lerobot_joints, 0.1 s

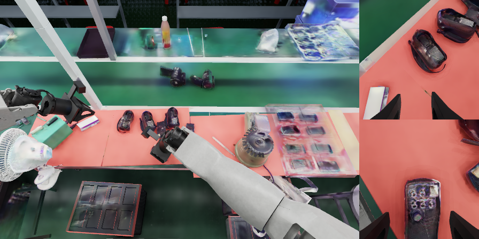R joints -32 -46 64 94 -30 -45 23, 523 -110 51, 19 40 -90, 88 -47 -2, 61. L joints 64 54 -91 -97 72 34 0, 624 163 187, 42 -42 -81, -70 -71 0, 31. Camera 229 -206 766, 53 2 -85, 3 -100 0
{"right_j1.pos": -31.7, "right_j2.pos": -45.9, "right_j3.pos": 64.1, "right_j4.pos": 94.0, "right_j5.pos": -29.7, "right_j6.pos": -45.4, "right_j7.pos": 22.8, "right_grip.pos": 68, "left_j1.pos": 64.2, "left_j2.pos": 54.3, "left_j3.pos": -90.6, "left_j4.pos": -96.9, "left_j5.pos": 71.7, "left_j6.pos": 34.5, "left_j7.pos": -0.5, "left_grip.pos": 35}

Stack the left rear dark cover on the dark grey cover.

{"right_j1.pos": -32.1, "right_j2.pos": -45.9, "right_j3.pos": 64.5, "right_j4.pos": 93.9, "right_j5.pos": -29.4, "right_j6.pos": -45.7, "right_j7.pos": 22.6, "right_grip.pos": 69, "left_j1.pos": 64.4, "left_j2.pos": 54.1, "left_j3.pos": -90.5, "left_j4.pos": -96.8, "left_j5.pos": 72.1, "left_j6.pos": 35.1, "left_j7.pos": -0.6, "left_grip.pos": 35}
